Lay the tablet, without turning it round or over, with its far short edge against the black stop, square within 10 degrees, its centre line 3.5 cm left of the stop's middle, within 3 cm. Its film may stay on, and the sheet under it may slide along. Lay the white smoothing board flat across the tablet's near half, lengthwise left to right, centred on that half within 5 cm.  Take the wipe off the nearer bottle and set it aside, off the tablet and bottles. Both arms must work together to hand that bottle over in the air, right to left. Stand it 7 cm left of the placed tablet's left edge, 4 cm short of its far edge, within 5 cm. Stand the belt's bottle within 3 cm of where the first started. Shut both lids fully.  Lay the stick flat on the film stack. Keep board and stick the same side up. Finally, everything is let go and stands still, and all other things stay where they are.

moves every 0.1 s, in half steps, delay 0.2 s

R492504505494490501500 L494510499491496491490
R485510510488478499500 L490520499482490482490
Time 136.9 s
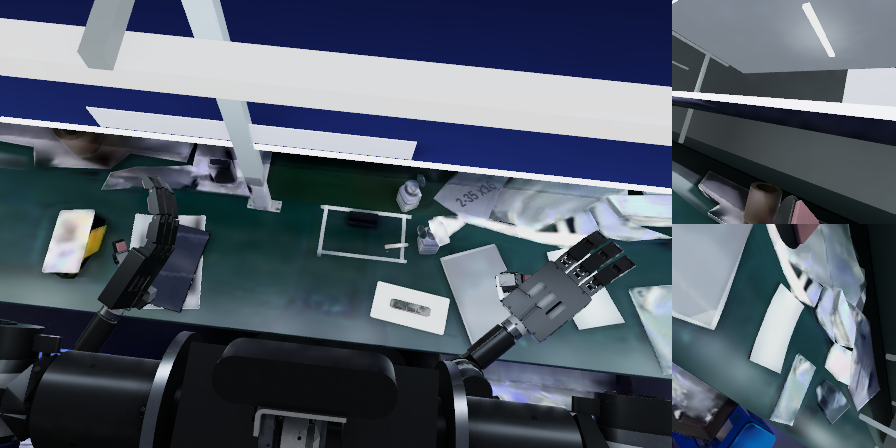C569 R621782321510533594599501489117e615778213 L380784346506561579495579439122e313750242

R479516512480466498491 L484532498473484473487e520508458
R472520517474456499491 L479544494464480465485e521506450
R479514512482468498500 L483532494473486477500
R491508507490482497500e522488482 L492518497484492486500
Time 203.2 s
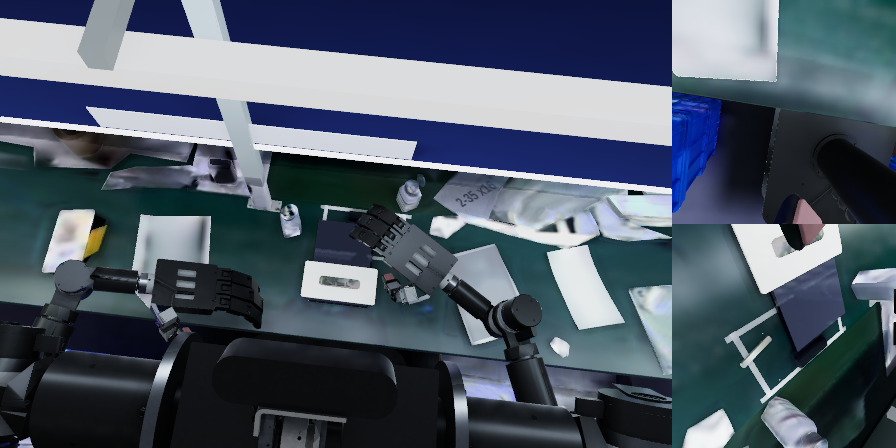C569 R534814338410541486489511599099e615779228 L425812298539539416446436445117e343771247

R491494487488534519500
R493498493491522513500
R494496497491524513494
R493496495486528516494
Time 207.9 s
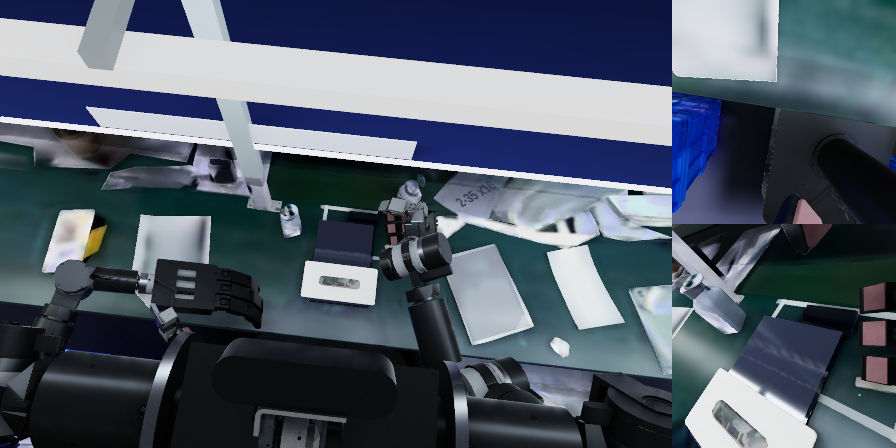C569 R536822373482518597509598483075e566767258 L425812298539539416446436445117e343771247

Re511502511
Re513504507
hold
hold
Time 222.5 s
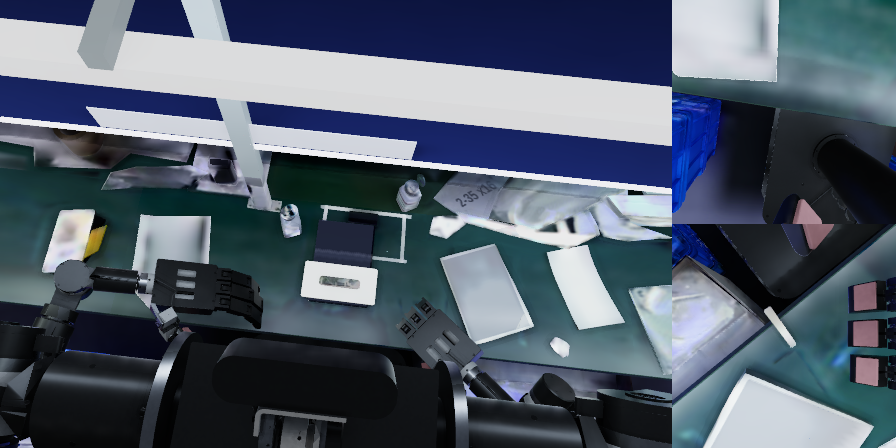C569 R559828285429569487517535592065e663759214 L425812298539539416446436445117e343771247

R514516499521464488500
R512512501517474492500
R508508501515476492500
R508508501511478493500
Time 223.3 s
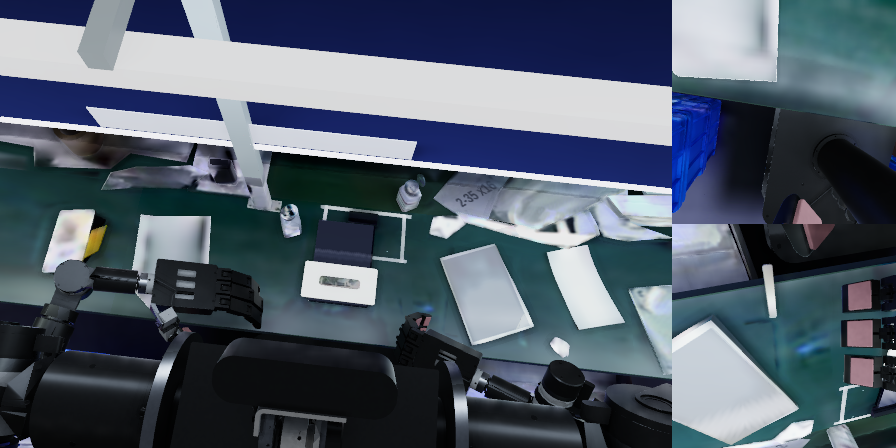C569 R563833284449583478471507595059e673752225 L425812298539539416446436445117e343771247

R510510501511474493500
R508508501512472495500
R512512503517462492494e494506505
R514516501519452490494e491510513
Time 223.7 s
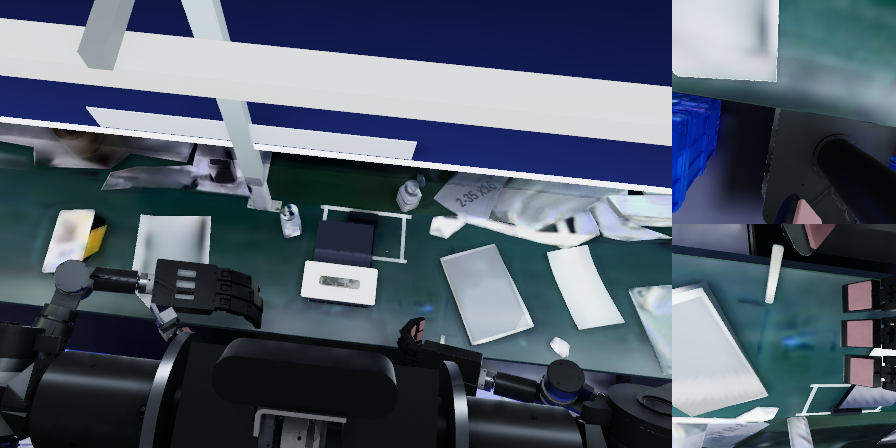C569 R565835284460589477449498586059e674751228 L425812298539539416446436445117e343771247

R510512503513466493500
R507506505508480495500
R508508501510470495500
R510512501511460493500e482520518
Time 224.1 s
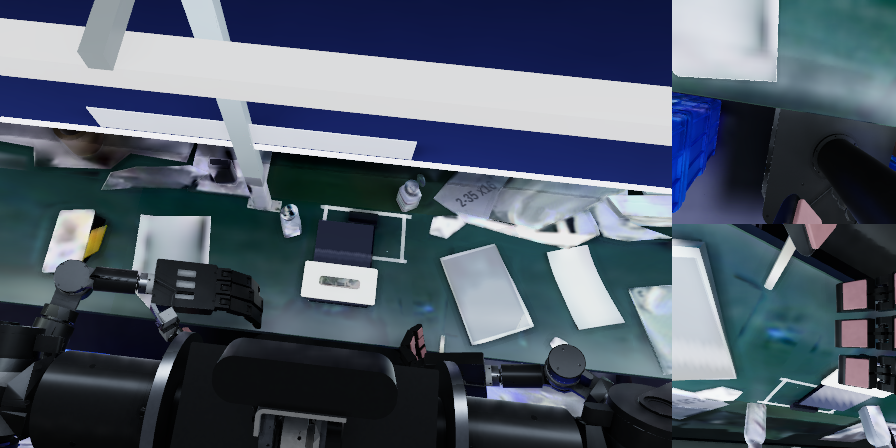C569 R567838284472593478426493567053e673752231 L425812298539539416446436445117e343771247

R513516505511448491500e471526535
R514520501513436489500
R513514507511452491500
R507508507506470495500
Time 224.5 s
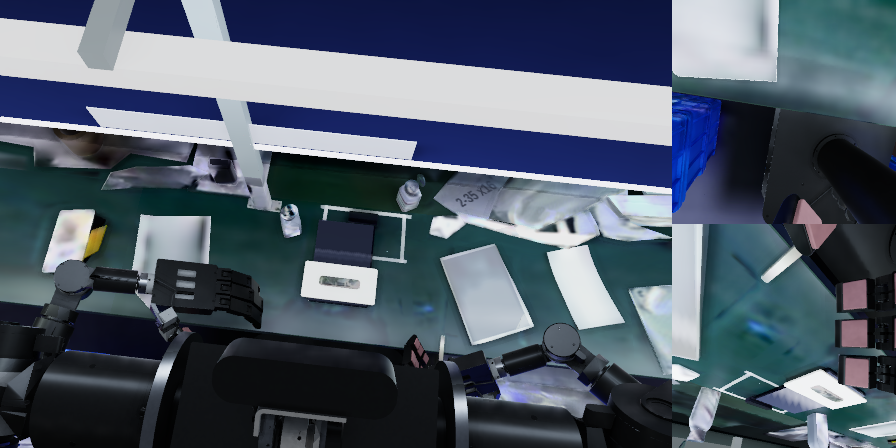C569 R570841283489597478404495529053e670755239 L425812298539539416446436445117e343771247

R502504504502486498500e481516506
R498500504e487516487
hold
hold
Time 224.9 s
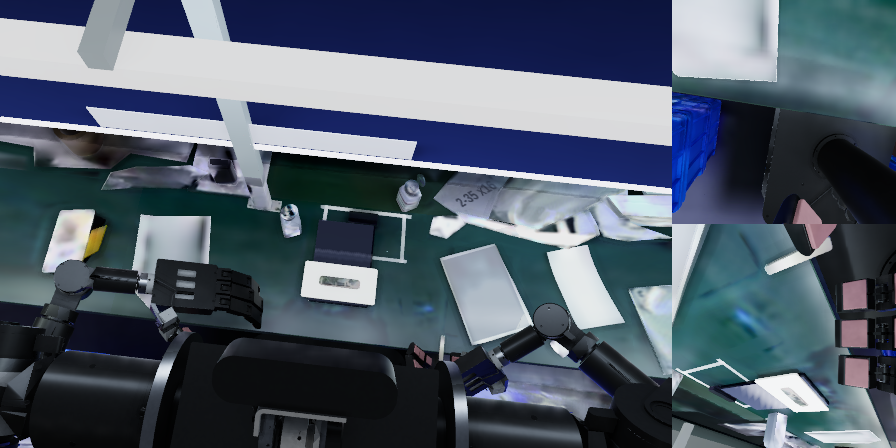C569 R571842284494598480401497516053e667757247 L425812298539539416446436445117e343771247

hold
hold
hold
hold
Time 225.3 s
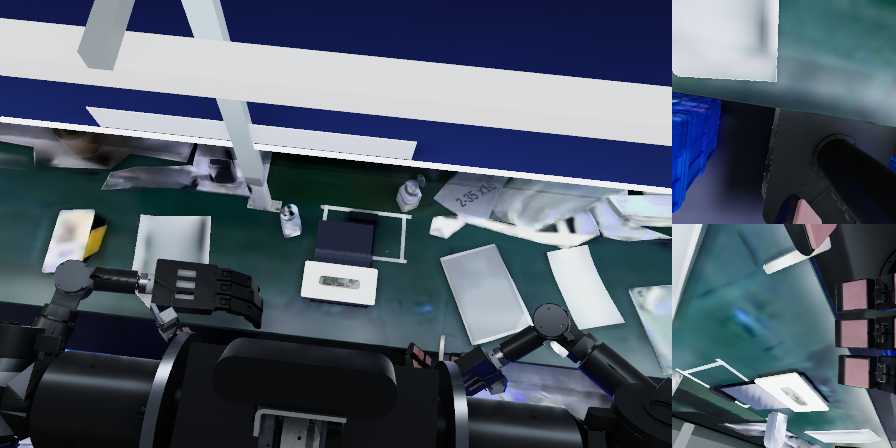C569 R571842284493598480401497516053e666758246 L425812298539539416446436445117e343771247

hold
R494500519
R488500537
R483498552
R480498560e454530525
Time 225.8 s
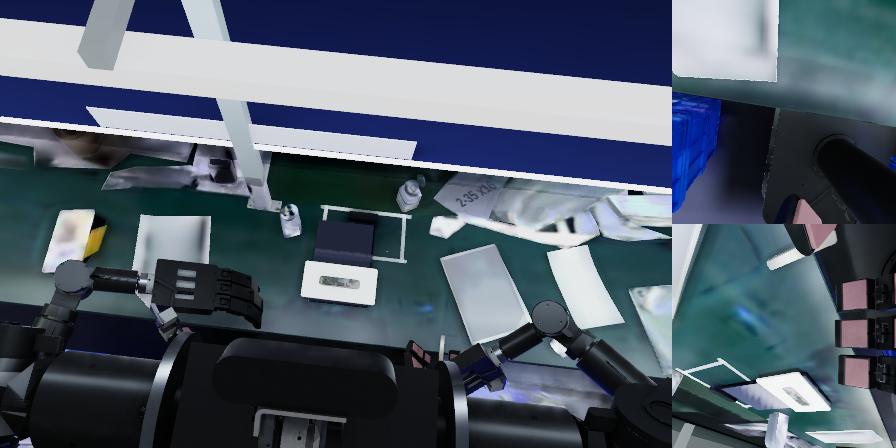C569 R570843286493598480401497516053e664759248 L425812298539539416446436445117e343771247

R478500559e448534517
R477502551
R487512529
R495524509
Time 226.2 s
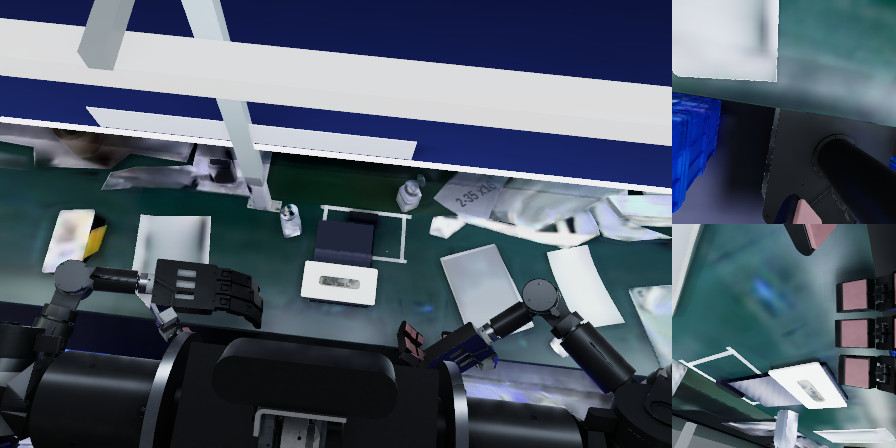C569 R566843298494598480401497516053e657763254 L425812298539539416446436445117e343771247

R500516502e477518488
Re482514486
hold
hold
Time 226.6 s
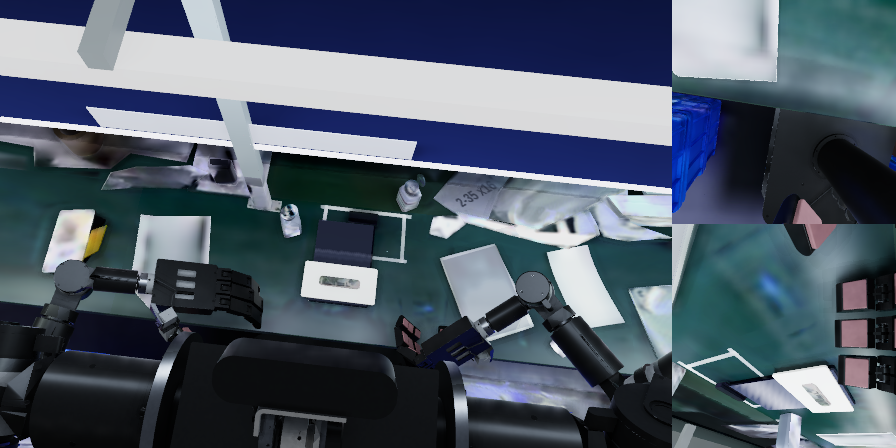C569 R566846301494598480401497515053e652766255 L425812298539539416446436445117e343771247

hold
R500502500
R498504498502498498500
hold
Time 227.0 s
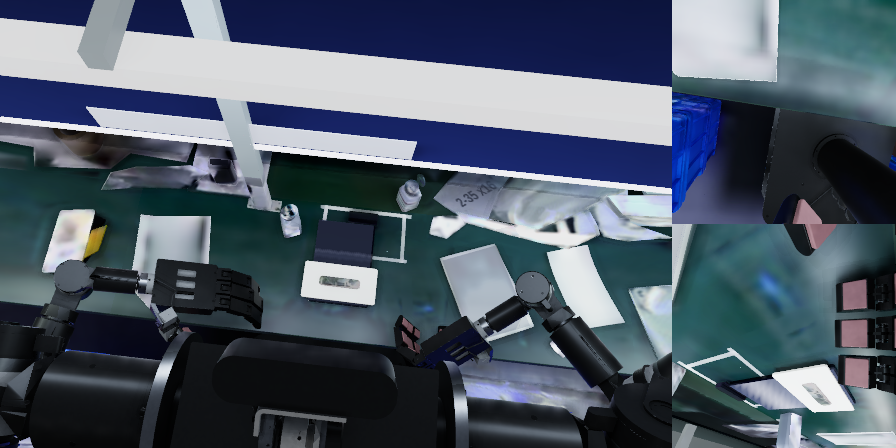C569 R565846301493598480401497516053e651766255 L425812298539539416446436445117e343771247

Re491508493
Re491508493
hold
hold
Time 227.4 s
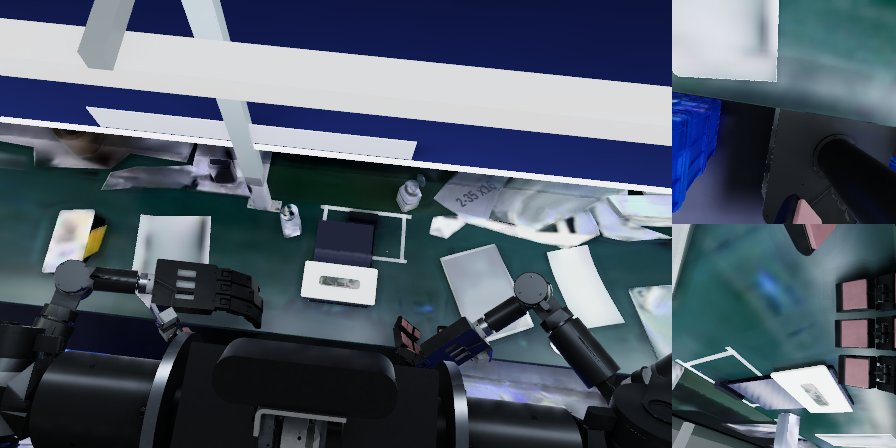C569 R565846301494598481401497515053e651767255 L425812298539539416446436445117e343771247

hold
hold
R500488498
R498474498
R508488477
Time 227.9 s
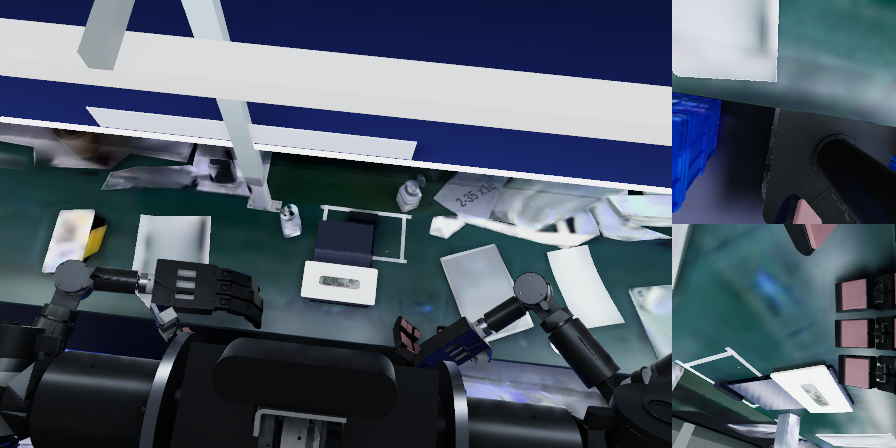C569 R565846301494598480401497515053e651767254 L425812298539539416446436445117e343771247

R520506456
R524512443
R526512441e514500440
R523512449e509500447
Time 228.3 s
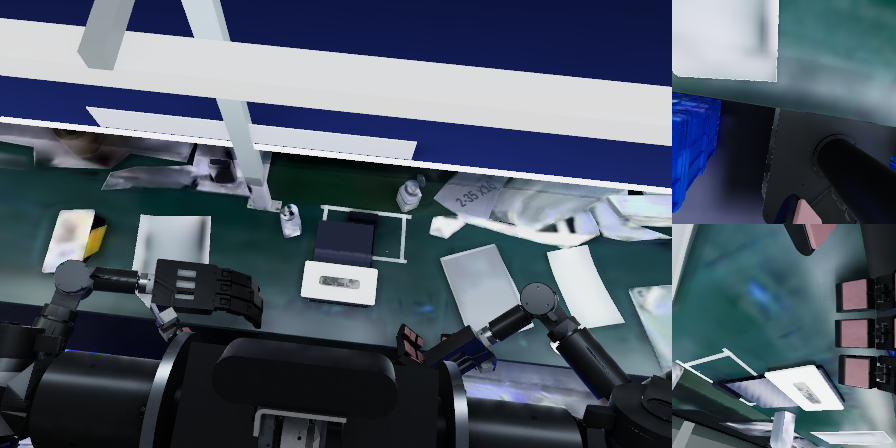C569 R568844292494598480401497515053e655766247 L425812298539539416446436445117e343771247

R520510458
R512506477
R504502496
hold
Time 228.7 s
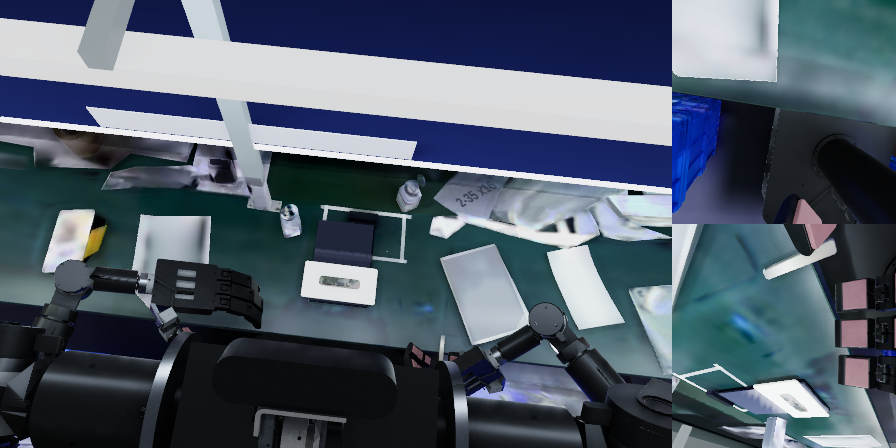C569 R572846284494598480401497515053e658765239 L425812298539539416446436445117e343771247

hold
R502510502
R500520502500500502500
R500522502
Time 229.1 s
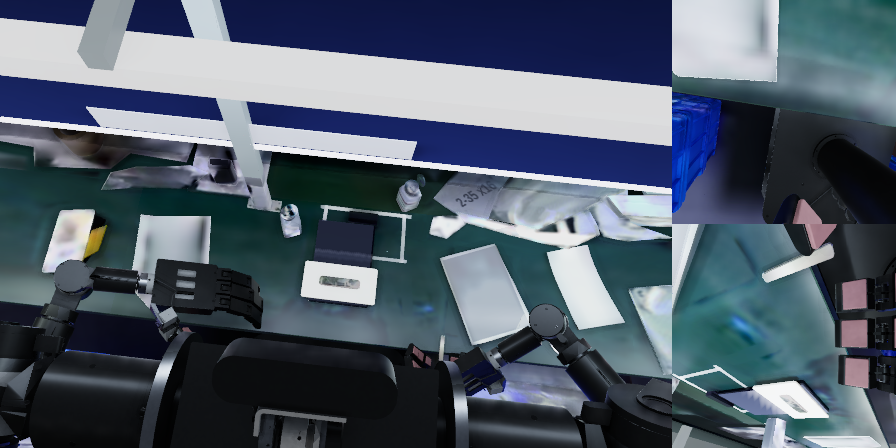C569 R572847284494598480401497515053e657765239 L425812298539539416446436445117e343771247

R500522502
R500520500
R500518500
R498512502498500500487
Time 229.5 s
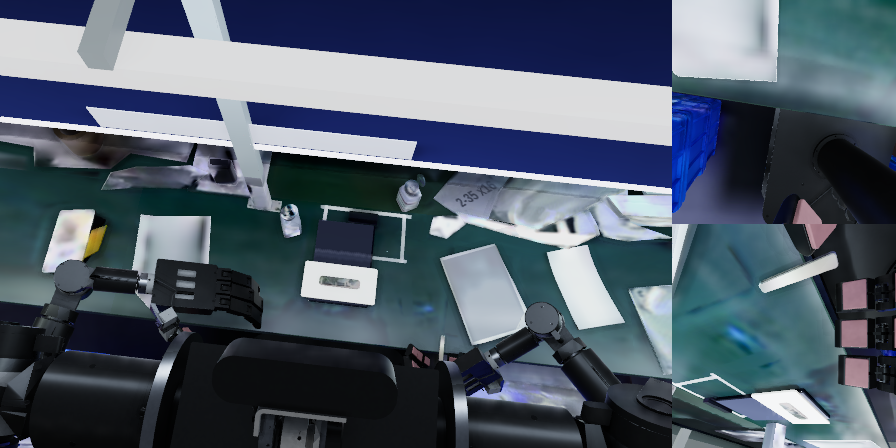C569 R572851284493598480401496515053e655766240 L425812298539539416446436445117e343771247

R496506504498500500487
R496504504500500500493e485508495
R496502504502500500492e485508493
R494500503500500500494
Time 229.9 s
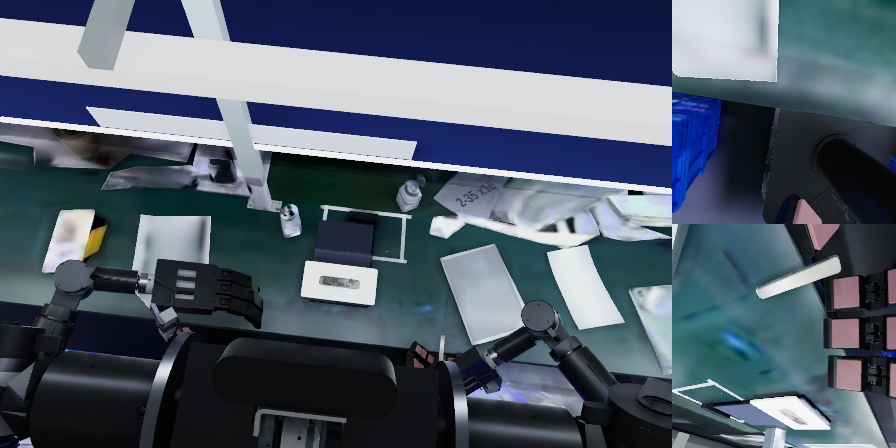C569 R571854285493598480401496515036e654767241 L425812298539539416446436445117e343771247

R494500501500500500492
R496500502500500500493
R498500500500500500492
hold
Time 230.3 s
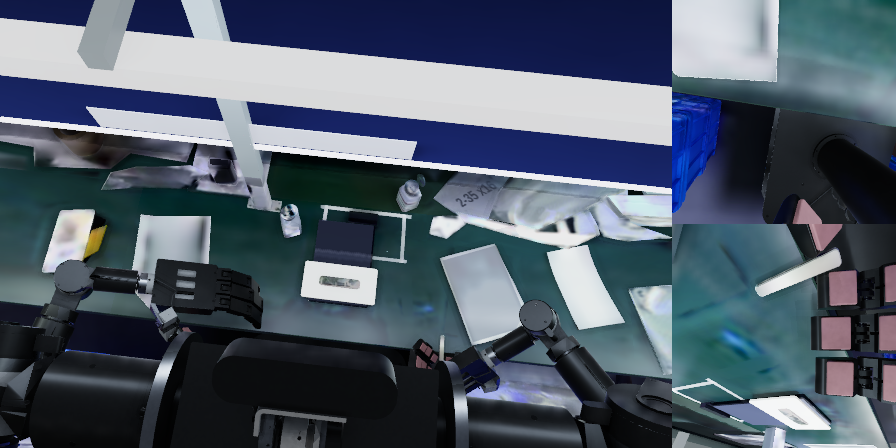C569 R570854285493598480401496515021e652768240 L425812298539539416446436445117e343771247

hold
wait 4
R498496500
R498492500
R500484500
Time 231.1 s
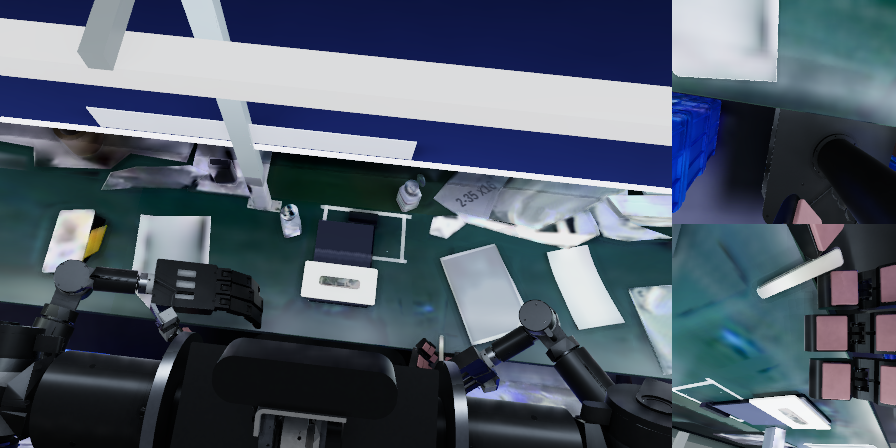C569 R570854285493598480401496515017e652768240 L425812298539539416446436445117e343771247

R502478500
R502488500
hold
hold
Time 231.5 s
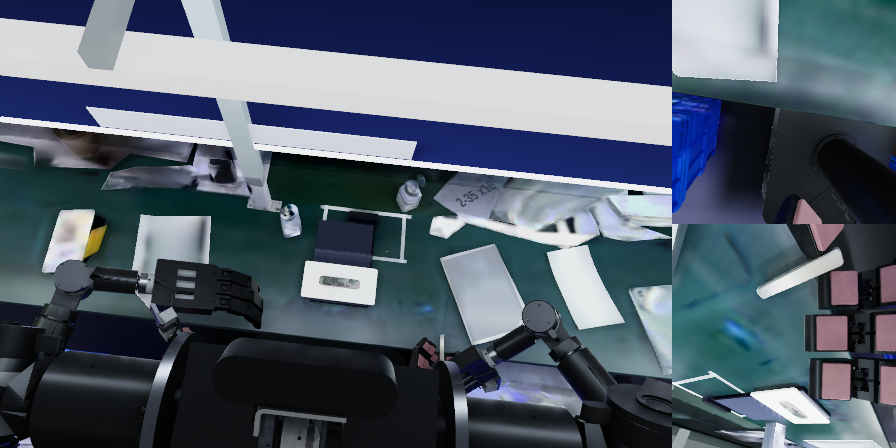C569 R570850285493598480401496515017e654768239 L425812298539539416446436445117e343771247

hold
R500478500
R500458500
R505442508498502500500
R509430511
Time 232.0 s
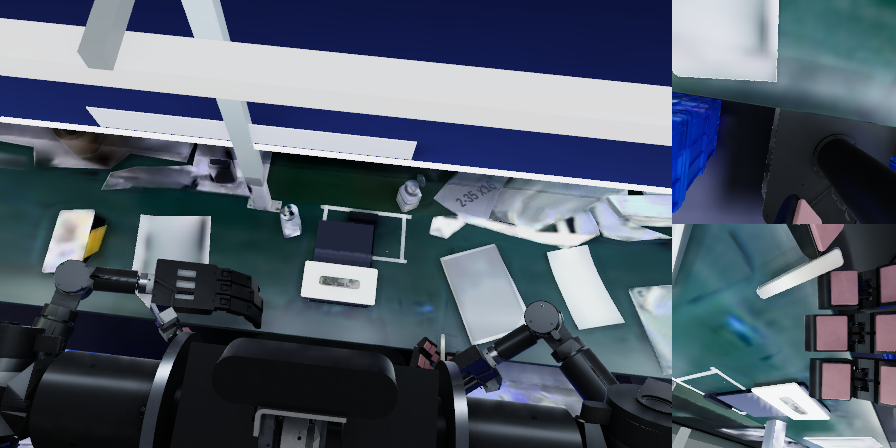C569 R570846285494598480401497515017e655766239 L425812298539539416446436445117e343771247

R532454537490510505500
R552482559483520508500
R559494568481524506500
R563498568479524508500
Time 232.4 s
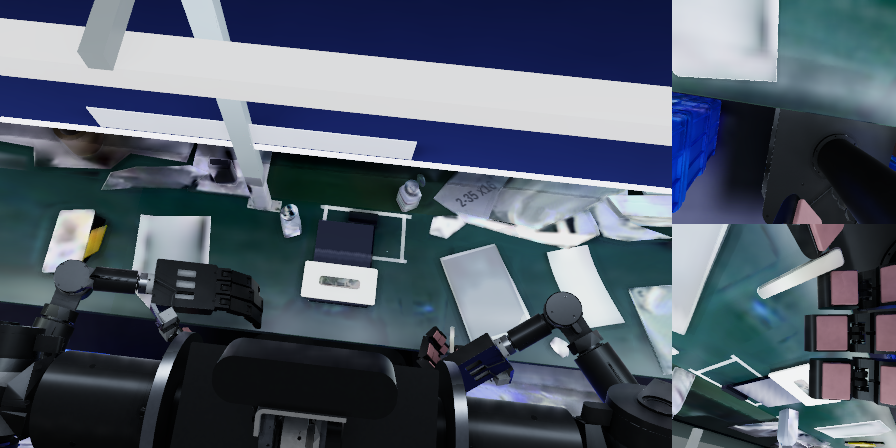C569 R577836292488595472403495524017e659763242 L425812298539539416446436445117e343771247

R563498570479524508500
R562498572479524508500
R559498570479522508500
R557498567479522506500
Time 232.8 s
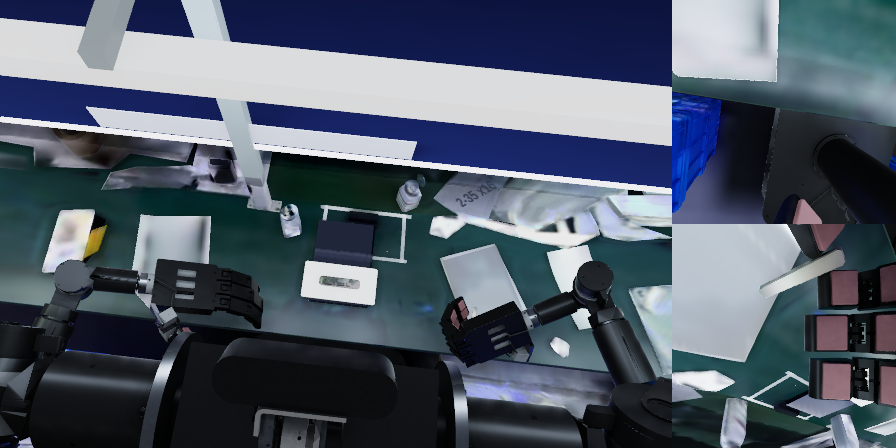C569 R589836305478589461409495540017e659762250 L425812298539539416446436445117e343771247

R537506546486516505500
R521516528492508503500
R509522513
R501524506
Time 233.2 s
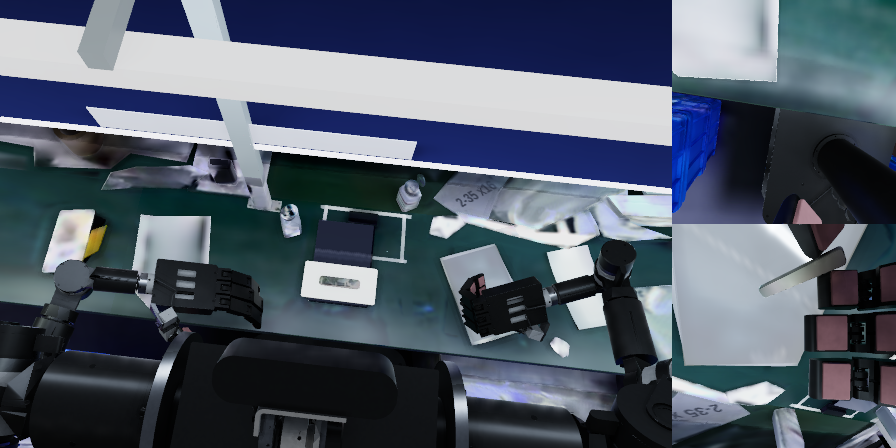C569 R600837317468582453415497553017e656761261 L425812298539539416446436445117e343771247

R500514500
hold
hold
hold
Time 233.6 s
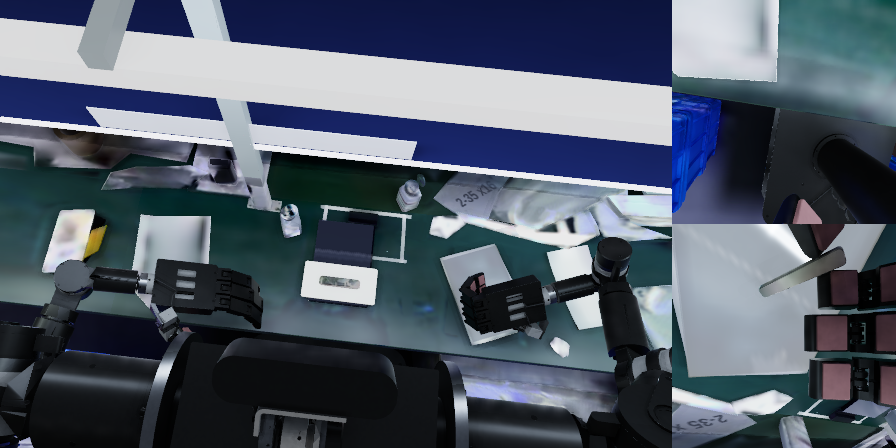C569 R600840318468582453415497553017e653761264 L425812298539539416446436445117e343771247

R500500500502502500516
R502502498502502502516
R504500496500500502516
R502498498500500500512
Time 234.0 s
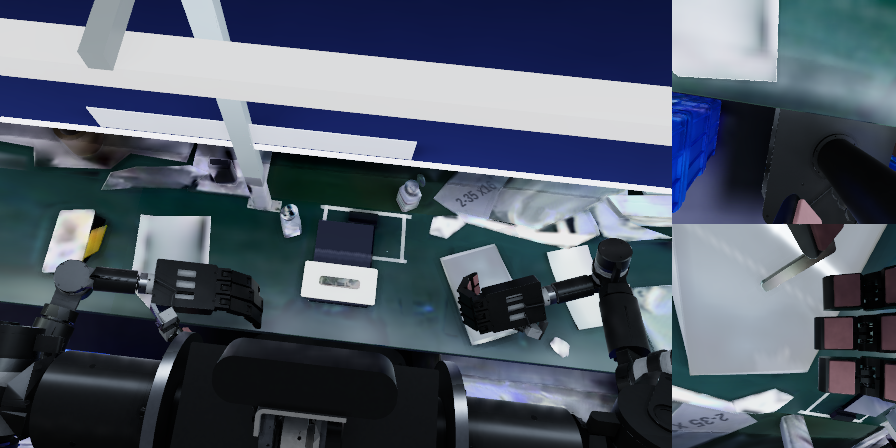C569 R600840317467582453416497554032e654761264 L425812298539539416446436445117e343771247

hold
hold
hold
hold
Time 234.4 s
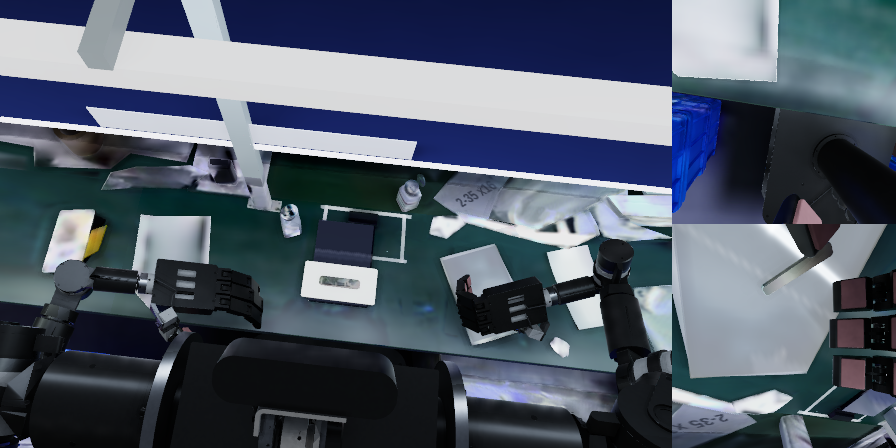C569 R600840317467582453416496554046e654761263 L425812298539539416446436445117e343771247

R502478500
R502458500
R497430508502504498500
R491406515503508494500
R472426543508520483510
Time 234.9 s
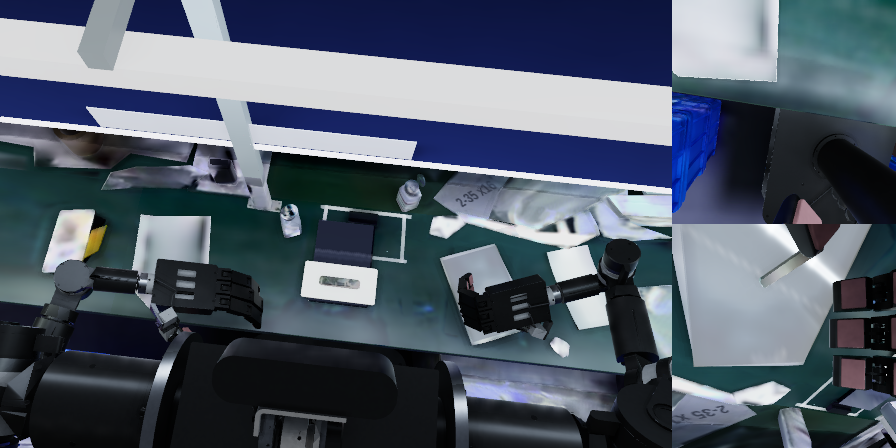C569 R600833317467582453416497554046e657760260 L425812298539539416446436445117e343771247

R451454571513532474510
R438466581515538470512
R433474587515540468510
R429476592517538470512
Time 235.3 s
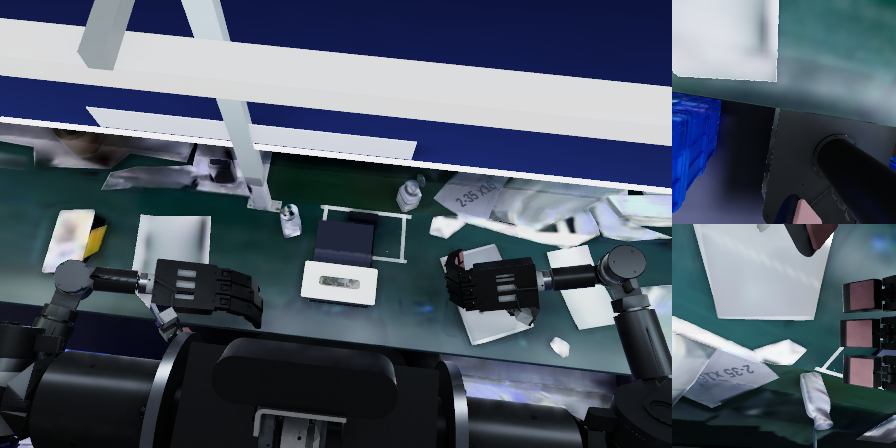C569 R591819332473590466433508574064e662759252 L425812298539539416446436445117e343771247

R427476592517540468509
R425474592517540468512
R421472595517538468509
R423474590515536470515e349536576
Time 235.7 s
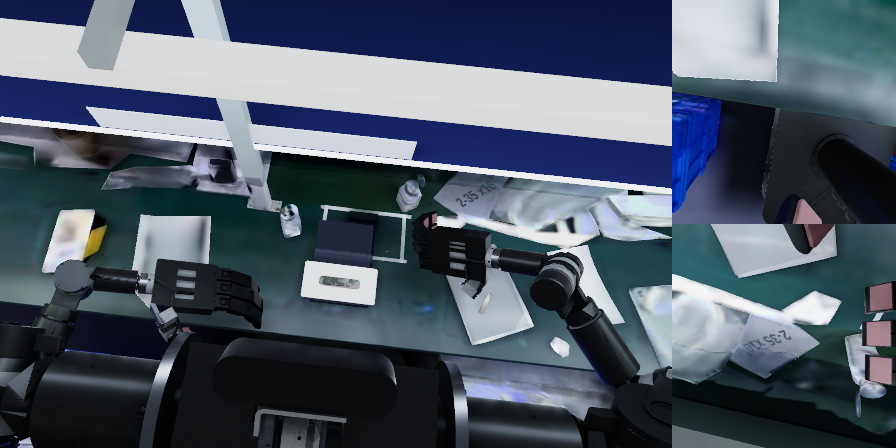C569 R577815353490598483465513593084e647765260 L425812298539539416446436445117e343771247

R422476586515536470513e338520571
R440482564512526477500
R454486543507516487500
R480494520503508494500
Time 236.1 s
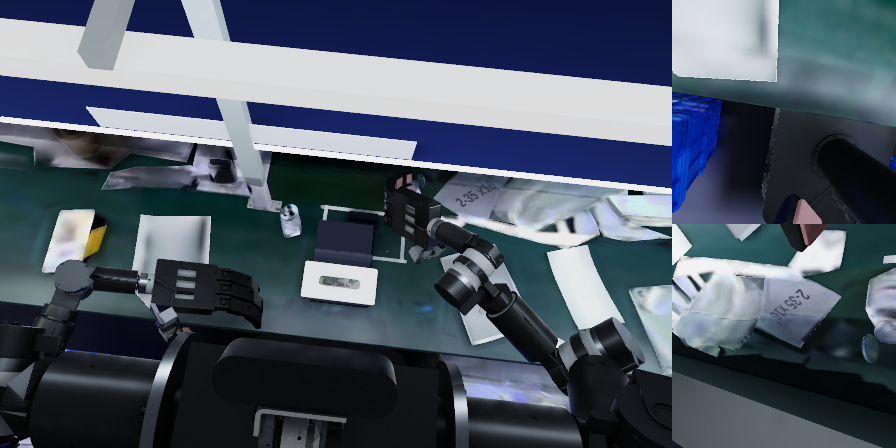C569 R564810371508599493493508599100e620771273 L425812298539539416446436445117e343771247

R490498503
hold
hold
hold
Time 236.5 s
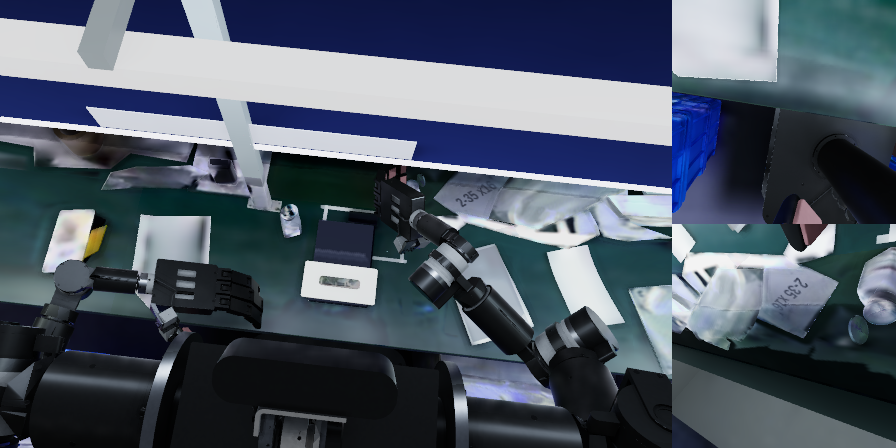C569 R561810373511599494497506600100e611770277 L425812298539539416446436445117e343771247

R493508513
R485518528
R476528543500500500489
R471534553500500500489
R469536555
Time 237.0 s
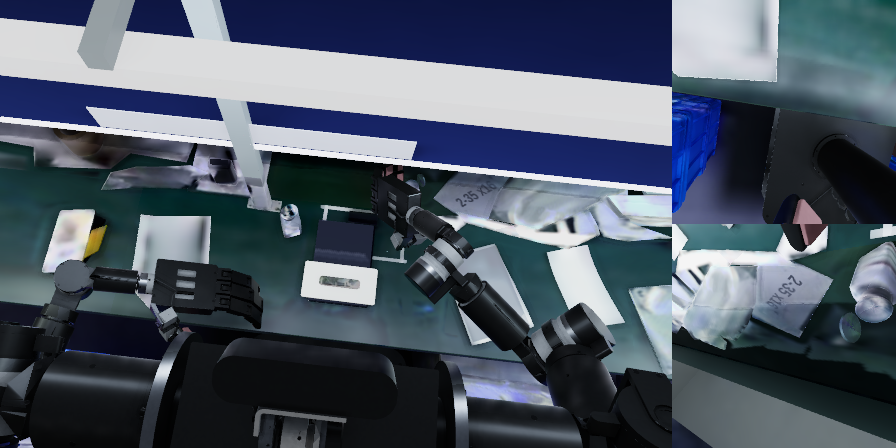C569 R559813378511599494497506600094e609769279 L425812298539539416446436445117e343771247

R471536555
R487530546500500502492
R502524536500500502492
R511520529498500500492
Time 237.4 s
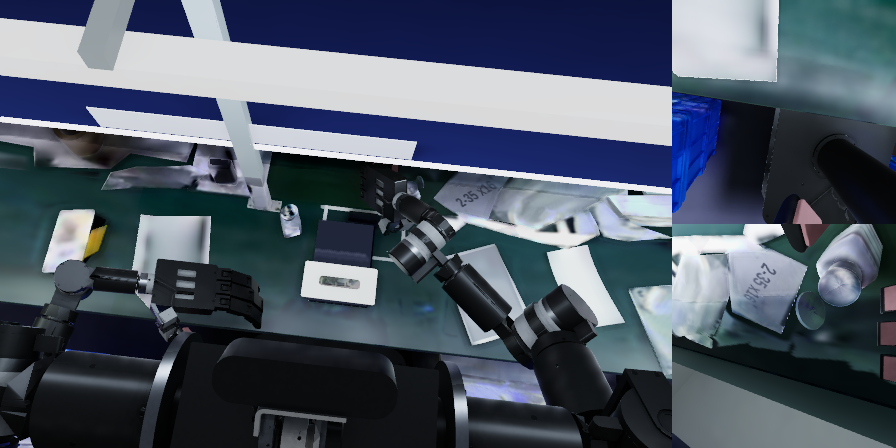C569 R553821389510599494497506600085e601765286 L425812298539539416446436445117e343771247

R515516525500500500492e483492508
R510506515500500500489e480500498
R498504502498500500488
R498500504500500500492
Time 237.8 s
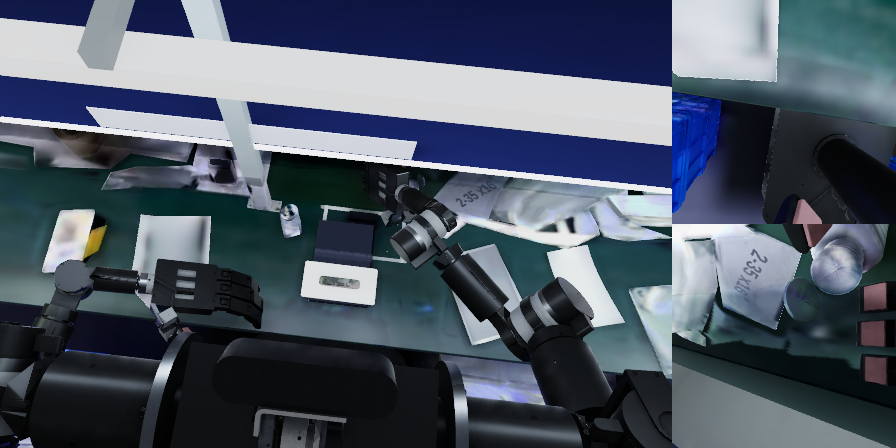C569 R555825396510599494496506600067e598763289 L425812298539539416446436445117e343771247

R501500506500500500490
R500500504500500500491
R500498502500500500490
R500498502500500500493
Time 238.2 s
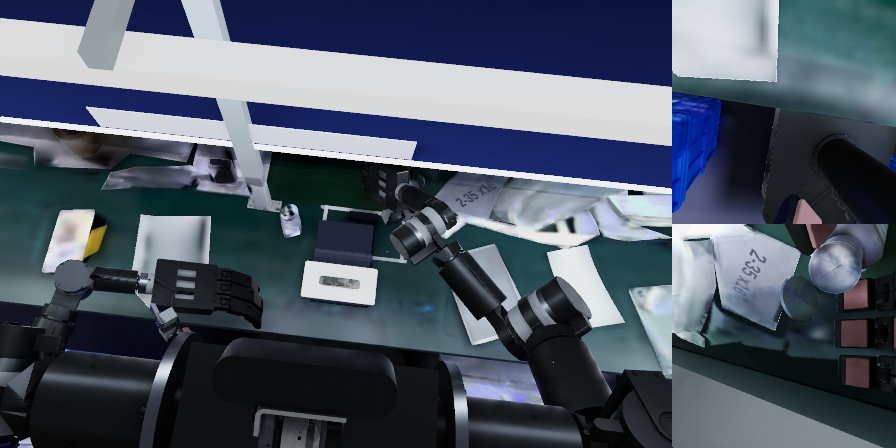C569 R555825396510599494496507600048e597762289 L425812298539539416446436445117e343771247

R498500502500500500492
hold
hold
hold
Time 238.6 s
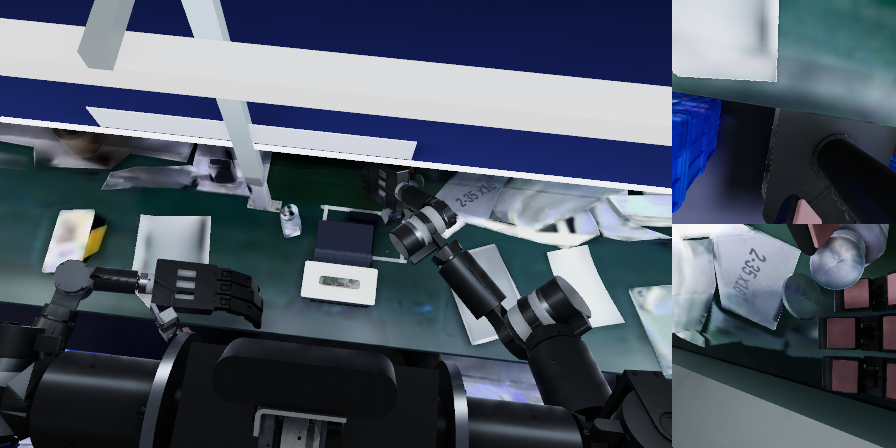C569 R555825397510599494496507600035e597762289 L425812298539539416446436445117e343771247

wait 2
R502488498
R504478496
R512472485e512512485
R521468472e524520475
R514484480
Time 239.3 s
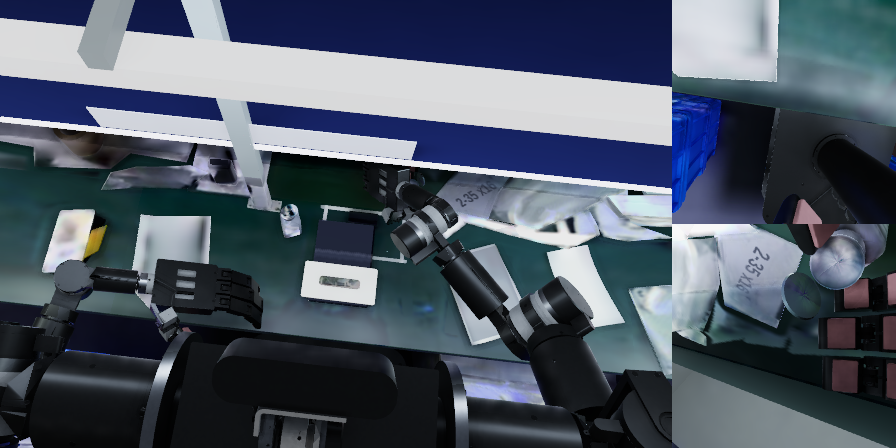C569 R556822396510599494496507600035e598763289 L425812298539539416446436445117e343771247

R504498498
hold
hold
hold
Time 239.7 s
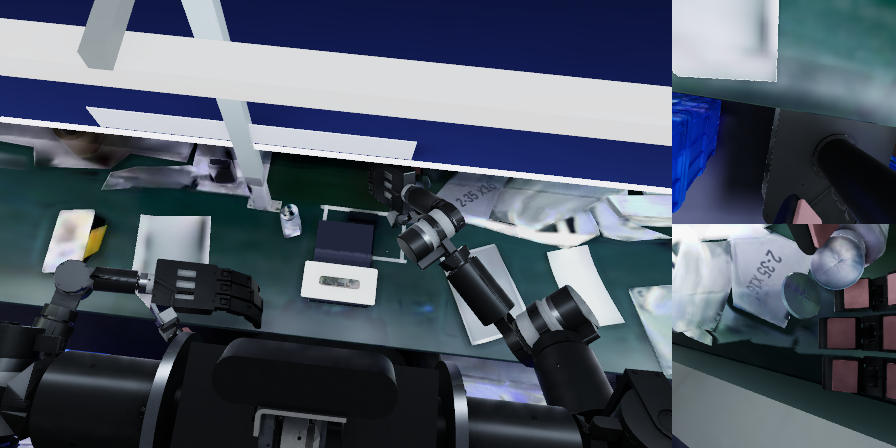C569 R558819393510599494496507600035e603765285 L425812298539539416446436445117e343771247

R500496480500492500500
R498490460500484500500
R502488438500470500500
R502486419500456500500
R513494434500450500500
R520500456500444500500
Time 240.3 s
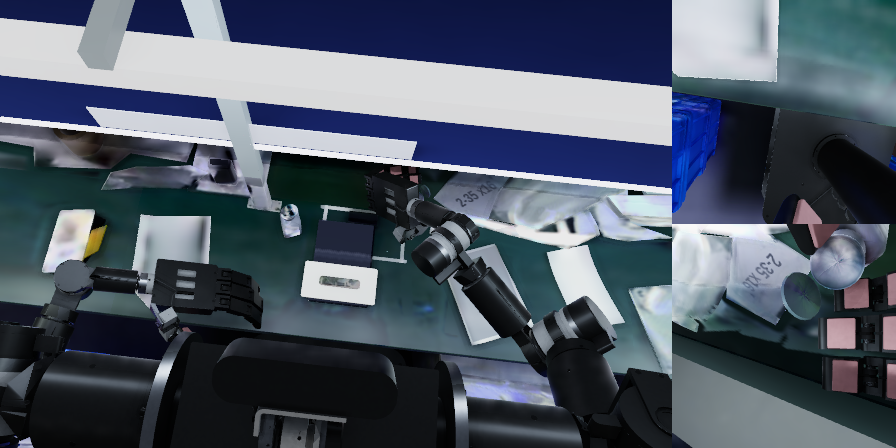C569 R557815379512599497472507596035e615767281 L425812298539539416446436445117e343771247

R524500463500442500500
R525500465500442500500
R525500467498444500500
R523500468498444500500
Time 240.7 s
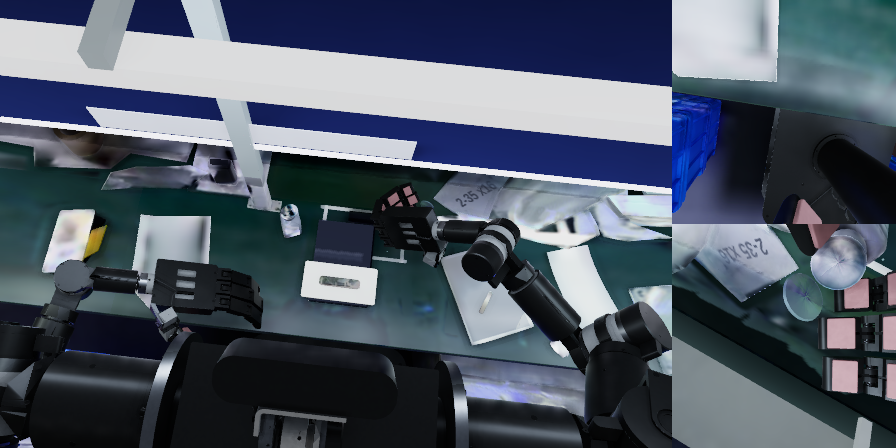C569 R559816371512599502436506576035e634763281 L425812298539539416446436445117e343771247

R521498470500444500500e518478516
R519498470500446500500e498484520
R511504475498460500500
R512510483498470500500
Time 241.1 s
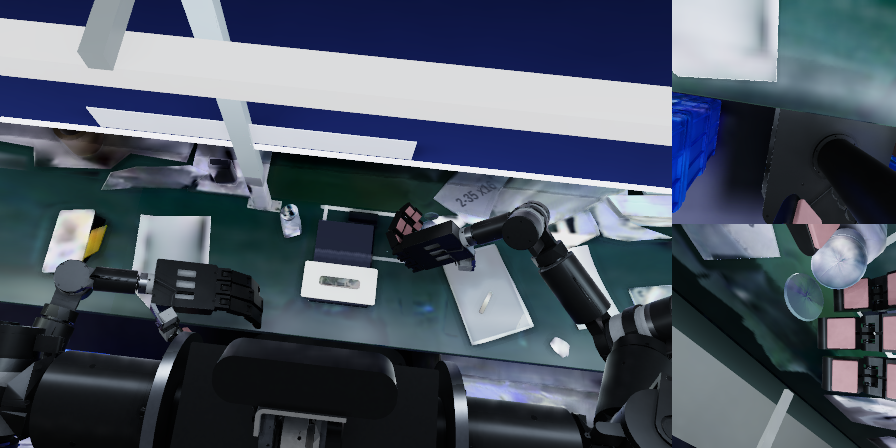C569 R564816362509599508406506534035e643755285 L425812298539539416446436445117e343771247

R507518491500484500500
R504526498e477520490
R504528496e473524487
R500526496
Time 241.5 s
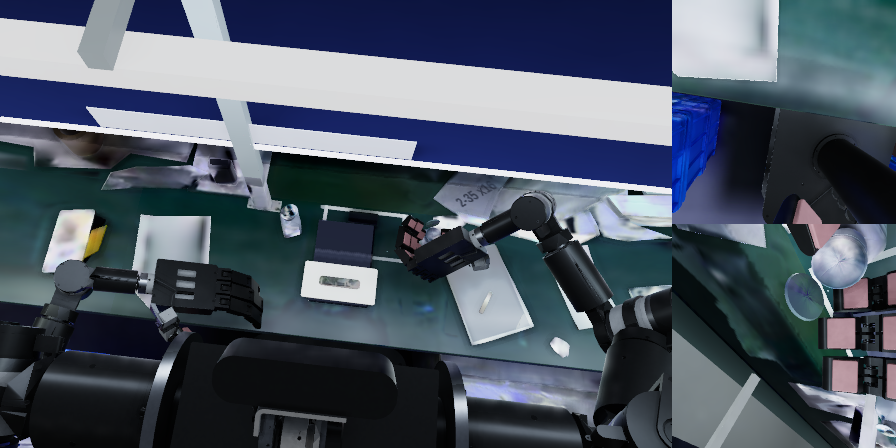C569 R566819360509599509402506521035e642754288 L425812298539539416446436445117e343771247

R502514498498500500515
R502504498498500500515
R502500500500500500518
R504500500500500500514
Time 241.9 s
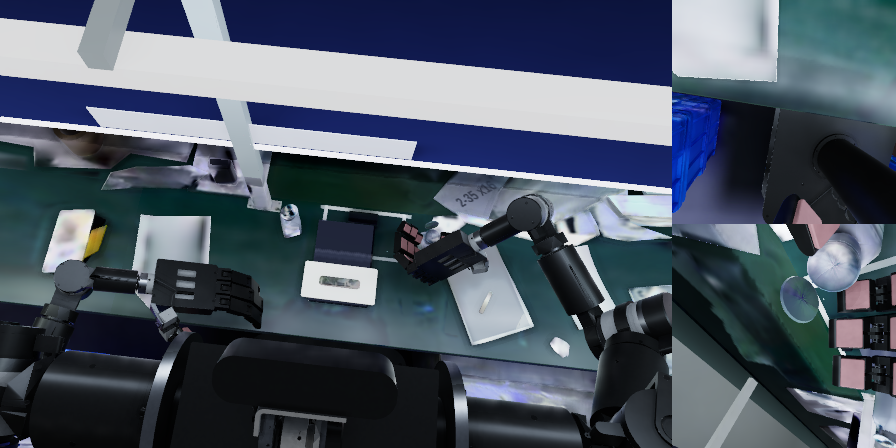C569 R566823359508599508402506521049e639757286 L425812298539539416446436445117e343771247

R506500497500500500514e493508493
R508500497500500500510e493510491
hold
hold
